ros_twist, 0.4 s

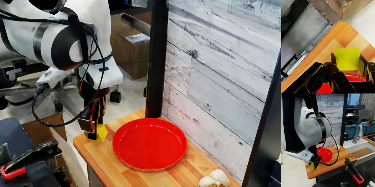R 494 282 40, -3 -1 -100, 70 71 -3, 40. Camera 229 -347 619, 44 69 -57, 85 -53 0

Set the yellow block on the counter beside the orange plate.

twist: {linear: {x: -0.002, y: 0.001, z: -0.027}, angular: {x: 0.01, y: 0.00, z: -0.01}}
gripper: {position: 0.000}
